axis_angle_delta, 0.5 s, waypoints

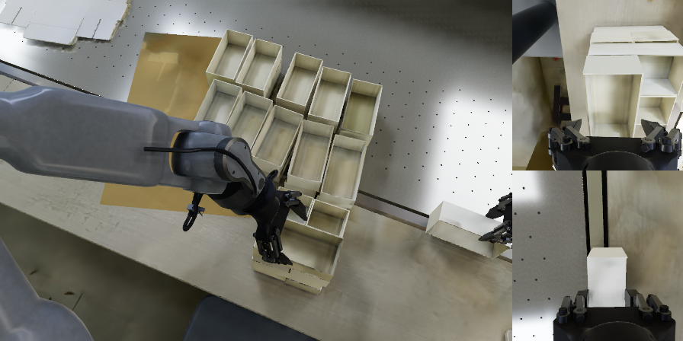R 560 -349 87, -3 14 -99, -100 2 3, 51. L 339 17 220, 2 -51 -86, 100 4 -1, 89. Camera 115 7 967, 39 16 -90, 38 -92 0

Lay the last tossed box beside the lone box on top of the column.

right position: -1.8 8.3 10.0; rotation: 0.72 0.36 -0.60 14.8; gripper: 4.7
left position: 2.7 2.1 7.6; rotation: -0.31 0.36 0.88 27.9; gripper: 8.9
